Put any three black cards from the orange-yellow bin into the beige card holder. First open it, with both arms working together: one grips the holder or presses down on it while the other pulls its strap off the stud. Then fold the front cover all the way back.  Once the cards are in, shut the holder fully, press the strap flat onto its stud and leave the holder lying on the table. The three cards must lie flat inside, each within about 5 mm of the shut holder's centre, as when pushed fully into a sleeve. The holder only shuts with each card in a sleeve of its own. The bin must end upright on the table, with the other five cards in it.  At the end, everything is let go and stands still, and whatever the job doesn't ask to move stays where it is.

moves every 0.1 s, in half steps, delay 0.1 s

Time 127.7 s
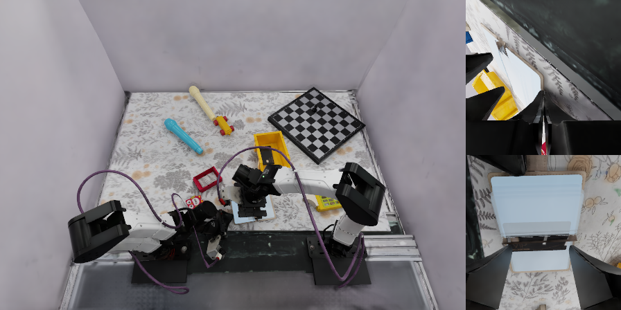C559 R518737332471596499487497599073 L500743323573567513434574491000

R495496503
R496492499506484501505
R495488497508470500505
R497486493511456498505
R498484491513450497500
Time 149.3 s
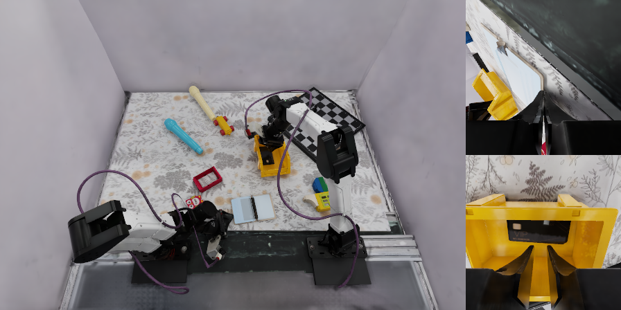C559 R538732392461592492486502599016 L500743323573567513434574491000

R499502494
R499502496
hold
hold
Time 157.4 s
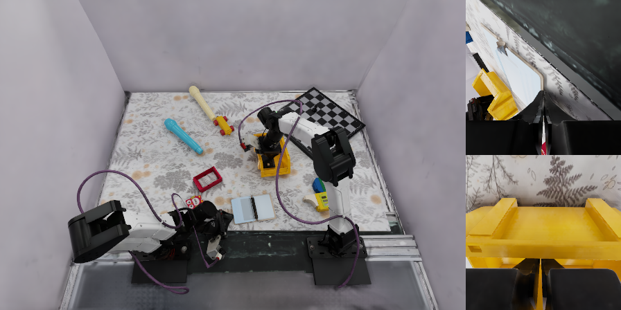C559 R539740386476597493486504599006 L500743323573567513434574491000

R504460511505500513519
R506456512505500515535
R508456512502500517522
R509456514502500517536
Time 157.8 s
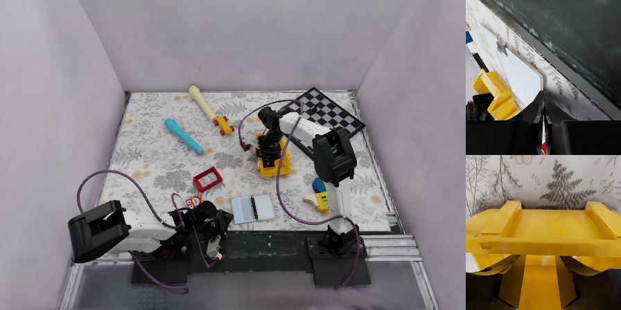C559 R537738385472596492486504599043 L500743323573567513434574491000

R511458515502498517522
R511458515502498517535
R509454514504496517522
R505456513505496513515
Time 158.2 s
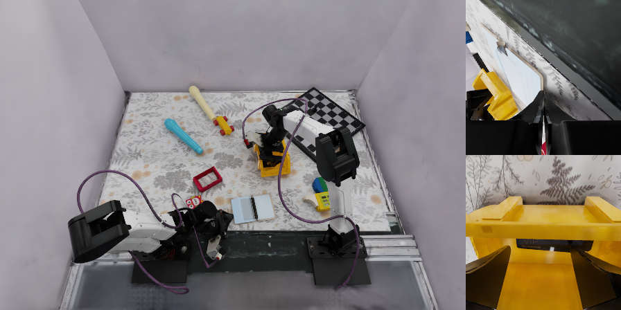C559 R539737385467594490487506599084 L500743323573567513434574491000

R505458515508498512500
R503462515508498510500
R502464517508498508500
R502464517509498506500
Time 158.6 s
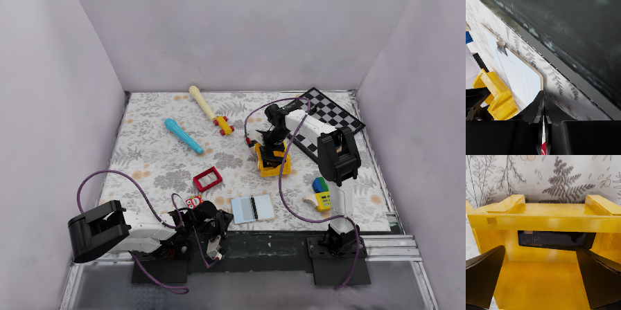C559 R539736385465593489487507599092 L500743323573567513434574491000

R504466517509498506500
R504468517509498506500
R500472516507498506500
R497482514505498503500
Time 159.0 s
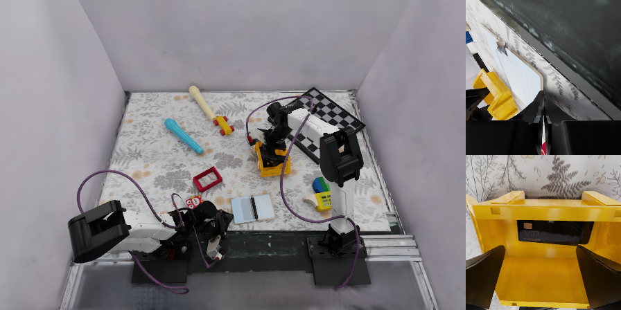C559 R540734386463592490486505599092 L500743323573567513434574491000

R494494507
R498504500
R498506498
R500506498
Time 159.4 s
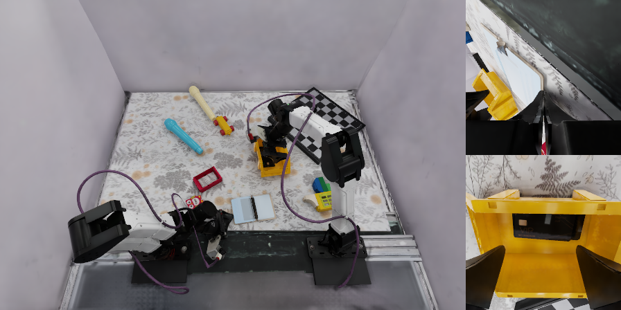C559 R540731387462592492485502599092 L500743323573567513434574491000

R500506498
R500506498
R500506498
R500506498
R502506498
R502506498
R502506498
R500516500499504494500
R498526500499508487500
R498534500500510484500
R498534500500508484500
R498536502500508484500
R501538504500508484500
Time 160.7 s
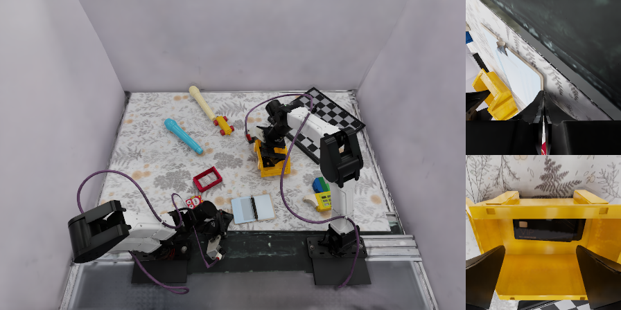C559 R539732387465593493488503599092 L500743323573567513434574491000

R503540507500510484500
R501540506502508482500
R498538508502508482500
R498530508503506486500
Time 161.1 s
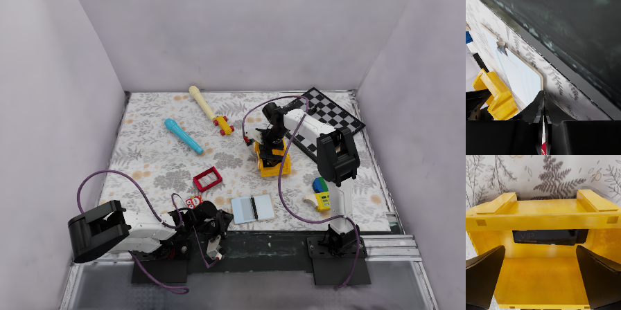C559 R539736387470595493491504600092 L500743323573567513434574491000

R500524508502506490500
R500518510504504493500
R500516508504504493500
R500516508503502495500
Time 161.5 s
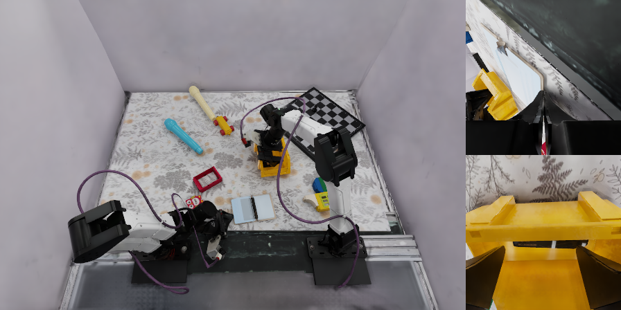C559 R539737387472596494493504600092 L500743323573567513434574491000

R501516506503502495500
R499514504
R500512500
R500508498
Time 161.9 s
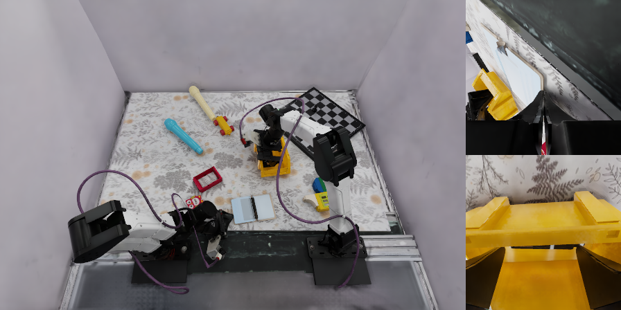C559 R539738388474596496493503600092 L500743323573567513434574491000

R502504498
R503504497
R503504497
R503502497
R503502497
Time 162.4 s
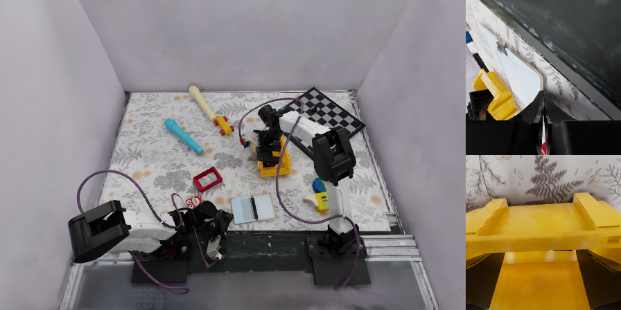C559 R539739388475597496494502600092 L500743323573567513434574491000

hold
hold
hold
hold
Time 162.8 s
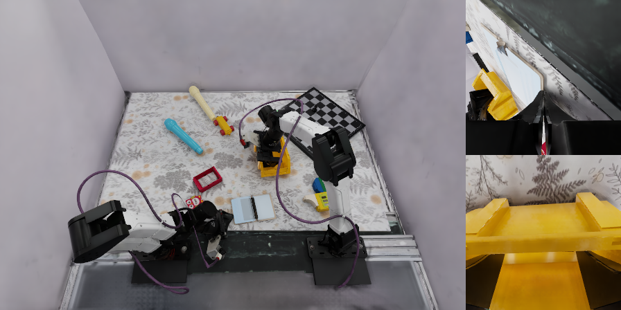C559 R539739387475597496494503600092 L500743323573567513434574491000

hold
hold
R500500500
R500502500
R500504500
R500506502
R500504502
R499504504
R499504504
R499504504
R500502502
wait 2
R498504500
R500506500
R500504500
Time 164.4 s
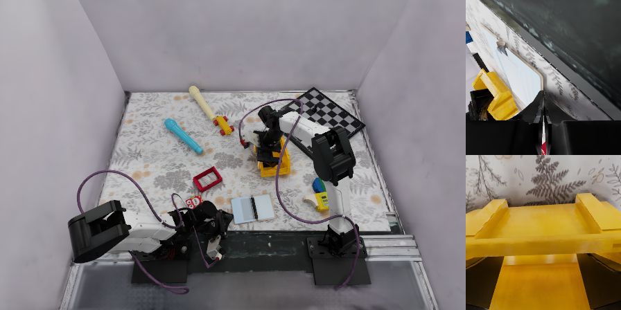C559 R539740388475597496494502600092 L500743323573567513434574491000

hold
R500504498
R500502498
R500502498
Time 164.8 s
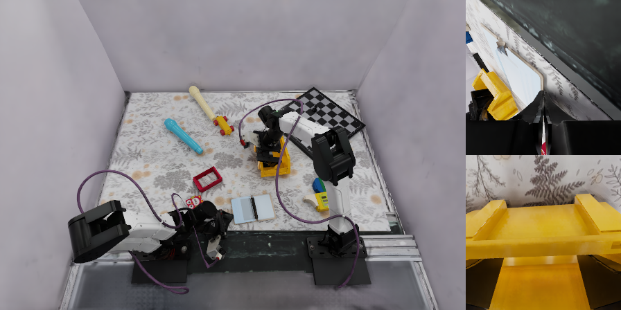C559 R539740388475597496494502600092 L500743323573567513434574491000

R501502496
R499502496
R501502496
hold
hold
R501502496
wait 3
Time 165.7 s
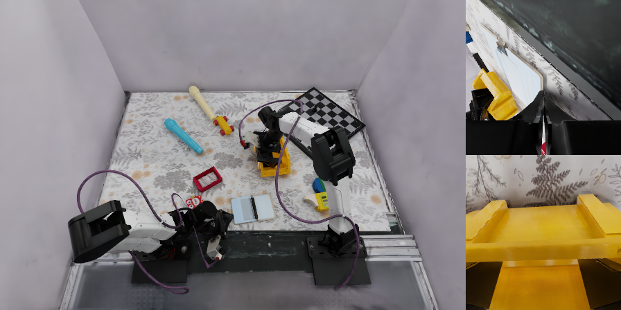C559 R539741387475597496494503600092 L500743323573567513434574491000

hold
R498496502
R498494502
R498494502
R497492503
R497492503
R497492505
R497492505
R497492505
R497492505
R497492505
R497492505
R497492505
R497494505
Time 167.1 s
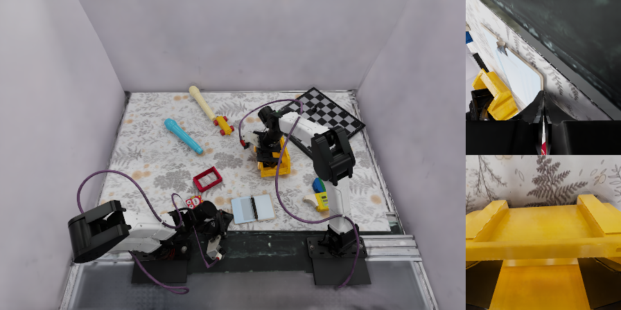C559 R539740387475597495494503600092 L500743323573567513434574491000

R499496504
hold
hold
hold
R500500502
R500502502
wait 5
R502504498
hold
hold
hold
hold
R500502498
R500502498
hold
hold
R502502498
hold
hold
hold
hold
R500504498
hold
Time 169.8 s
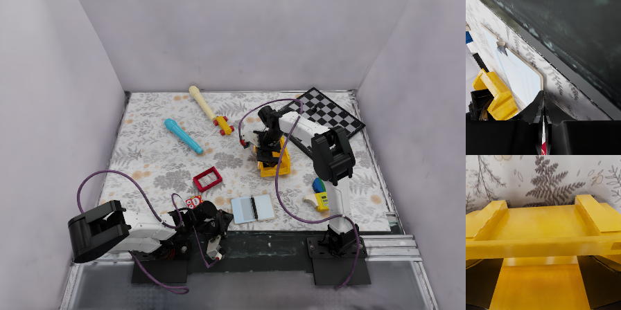C559 R538740388475597496493503600092 L500743323573567513434574491000

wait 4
R502500502500500502500
R502500502497502503500
hold
hold
hold
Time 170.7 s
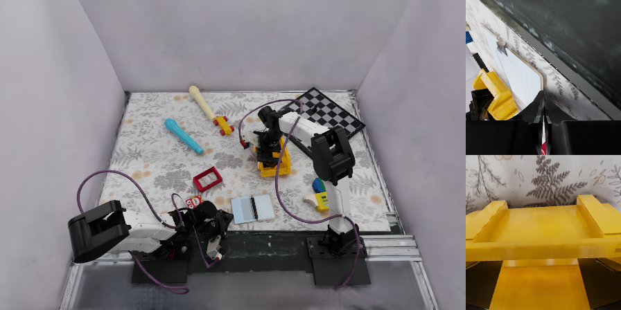C559 R539741387475597495494503600092 L500743323573567513434574491000

hold
hold
hold
hold
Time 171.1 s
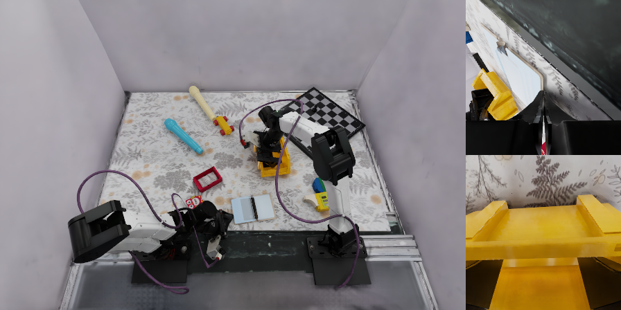C559 R539741387474596495494504600092 L500743323573567513434574491000

hold
hold
hold
hold
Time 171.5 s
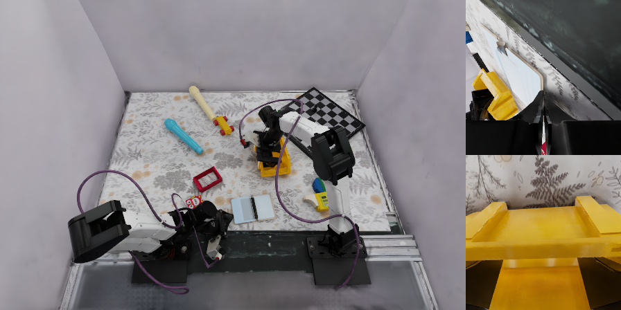C559 R538741388473596495494504600092 L500743323573567513434574491000

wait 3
R500496502
R500496502
R500496502
hold
hold
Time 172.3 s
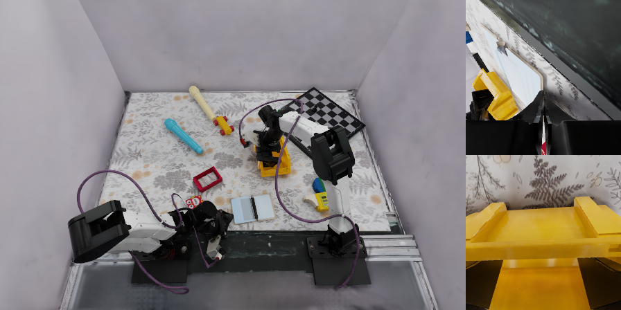C559 R538740388473596495494504600092 L500743323573567513434574491000

hold
R500498500502500500495
R500498500502500500495
R500498500502500500495
R502498498500500500495
R502498498500500500495
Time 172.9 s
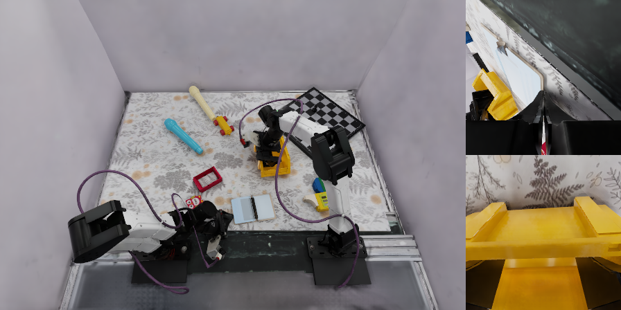C559 R538740388473596495494504600086 L500743323573567513434574491000

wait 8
R500494498
R500490500502500500500
R500486502
R499480504505500503500
R500456502504500501500
R500430500
R498408498502500500500
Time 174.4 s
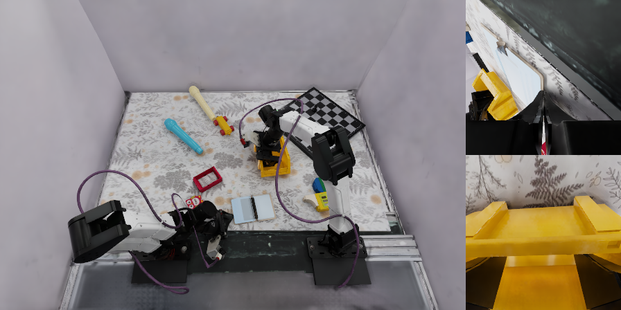C559 R538739387473596494494504600085 L500743323573567513434574491000

R497394503502500500500
R498416502
R501446496
R504474491
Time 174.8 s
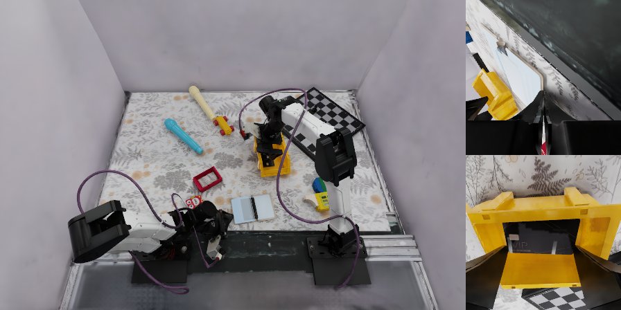C559 R538728388473596495494503600085 L500743323573567513434574491000

R501482496
R497482503
R496482507
R494484507
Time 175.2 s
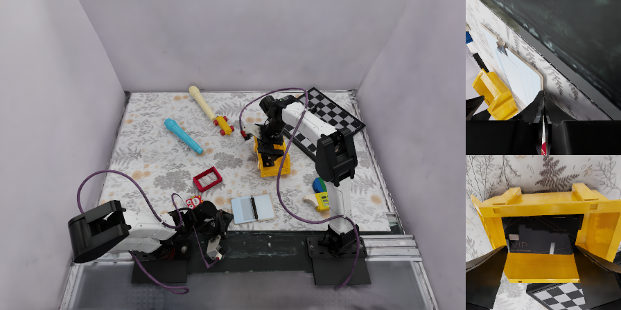C559 R538727387474596493494506600085 L500743323573567513434574491000

R497488505
R497492503
R499494504
R500494502
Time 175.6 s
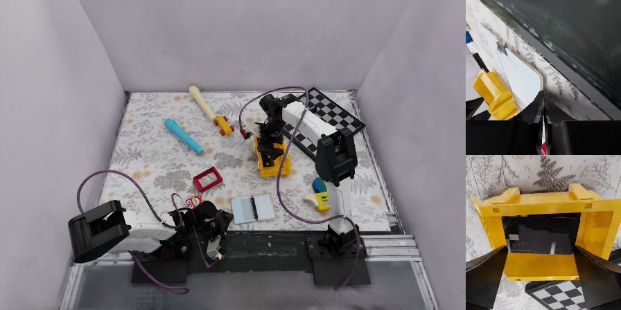C559 R538726387473596494494505600085 L500743323573567513434574491000

hold
hold
hold
R500506500
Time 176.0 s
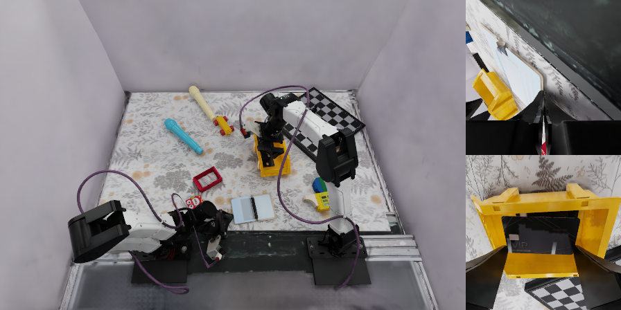C559 R538724388473596495494503600085 L500743323573567513434574491000

R500506498
R502506498
R502506498
R507480471498498500493
R509454443498498500493
R517452416500494500493
R520462404500492500500
